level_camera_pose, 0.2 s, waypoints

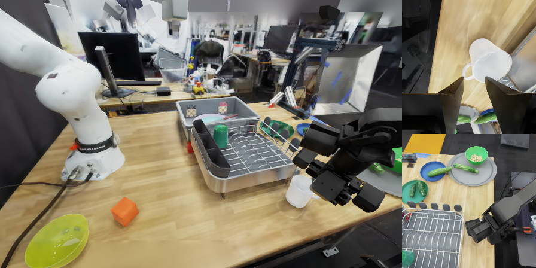R 360 380 306, 16 94 29, -64 -12 76, 33. Camera 493, 1 56 83, 100 -2 0
R590595327516594529436488576033

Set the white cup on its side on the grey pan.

R590599327517594529436488576033
